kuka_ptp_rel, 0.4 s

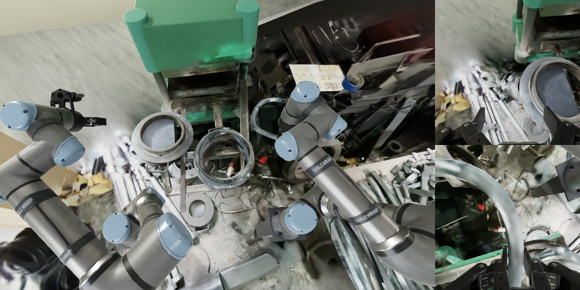R joints -58 -64 -113 -91 90 145, 338 -332 315, 3 1 -100, -92 40 -2, 26. L joints -45 -53 -110 -84 70 41, 377 446 436, 49 1 -87, 1 -100 -1, 87. Camera -85 -47 1090, 46 0 -89, -4 -100 -2

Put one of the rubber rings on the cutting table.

R: PTP_REL {A1 -17.49, A2 1.97, A3 -5.41, A4 4.11, A5 -0.41, A6 0.47}
R: GRIP(0.5)
